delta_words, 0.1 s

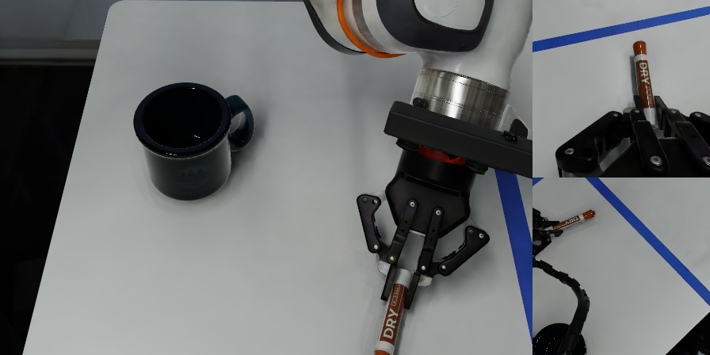R 133 604 303, -28 65 -71, -93 0 36, 19. Camera 618, 0 80 59, 100 0 0

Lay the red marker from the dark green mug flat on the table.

R down 4 away 2 tipaway 0 open 40
